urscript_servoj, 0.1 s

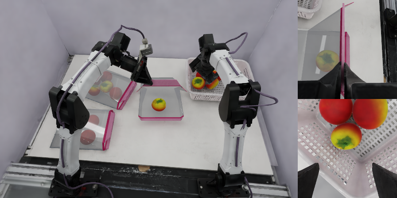R joints 6 124 117 -58 16 54, 503 -271 135, 41 -23 -88, -75 -63 -19, 88. L joints -24 125 127 -63 61 36, 377 -16 242, -15 -90 -42, -94 1 33, 3. Camera -129 -27 838, 57 3 -82, 1 -100 -3
servoj([0.1034, 2.1726, 2.0431, -1.0131, 0.2859, 0.9421]) # right
rq_move(8) # right
servoj([-0.4143, 2.1790, 2.2219, -1.0996, 1.0727, 0.6311]) # left
rq_move(246) # left

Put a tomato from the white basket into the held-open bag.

servoj([0.0959, 2.2538, 2.1346, -1.0784, 0.2620, 0.9757]) # right
rq_move(9) # right
rq_move(255) # left
